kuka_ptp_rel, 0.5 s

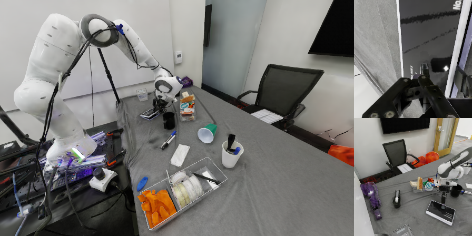R joints 12 41 -1 -107 37 117 134, 482 213 38, -46 45 -76, 34 -71 -62, 34. Camera 292 -648 553, 33 75 -57, 90 -44 -6

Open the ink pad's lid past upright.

PTP_REL {A1 -0.51, A2 0.00, A3 0.51, A4 -0.05, A5 -0.29, A6 0.19, A7 0.14}
GRIP(34.2)
